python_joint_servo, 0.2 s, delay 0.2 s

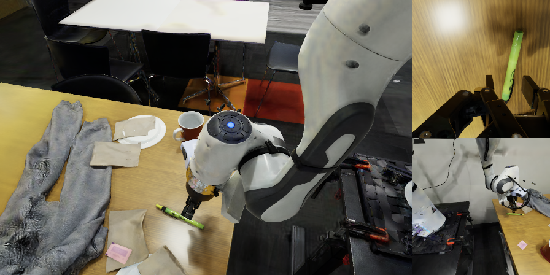R joints 22 42 -9 -122 -6 176 29, 592 120 68, 24 -5 -97, 14 99 -2, 39. Camera 477 427 668, 17 -68 -72, -97 -25 1
arm.servo_j([0.383, 0.726, -0.164, -2.136, -0.110, 3.080, 0.503])
arm.gripper.move(0.039)

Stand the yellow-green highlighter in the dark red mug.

arm.servo_j([0.455, 0.758, -0.194, -2.146, -0.074, 3.127, 0.583])
arm.gripper.move(0.038)
